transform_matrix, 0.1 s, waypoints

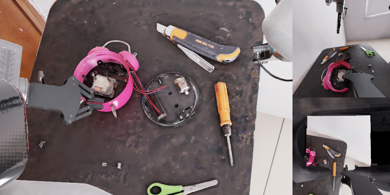R 357 -246 153, 33 5 -94, 13 -99 0, 37. L 312 84 58, 10 -79 -61, -98 3 -20, 4. Camera 1 -200 847, 37 22 -90, 8 -98 -20
right matrix: 0.933 0.133 0.335 0.357 0.125 -0.991 0.046 -0.246 0.338 -0.001 -0.941 0.153; gripper: 0.037
left matrix: -0.174 -0.979 0.103 0.312 -0.614 0.026 -0.789 0.084 0.770 -0.200 -0.606 0.058; gripper: 0.004

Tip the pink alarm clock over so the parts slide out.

right matrix: 0.933 0.133 0.334 0.357 0.125 -0.991 0.044 -0.246 0.337 0.001 -0.941 0.153; gripper: 0.038
left matrix: -0.178 -0.979 0.097 0.312 -0.613 0.033 -0.789 0.084 0.770 -0.200 -0.606 0.061; gripper: 0.000
